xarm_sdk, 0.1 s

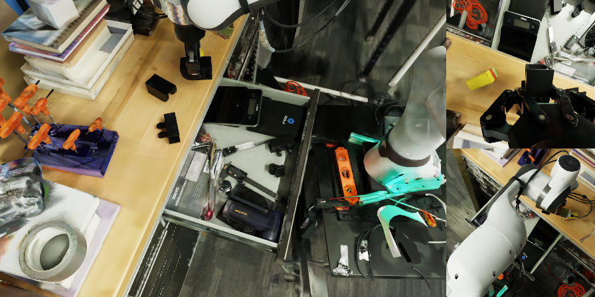R 589 -113 448, -3 -1 -100, -12 99 -1, 45. Camera 466 479 1037, 4 -51 -86, -100 -8 0
arm.set_servo_cartesian([589.2, -113.1, 448.5, -179.4, -1.9, -173.3])
arm.set_gripper_position(450)

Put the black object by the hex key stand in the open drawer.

arm.set_servo_cartesian([518.0, -63.3, 425.1, -180.1, -0.3, -190.1])
arm.set_gripper_position(48)
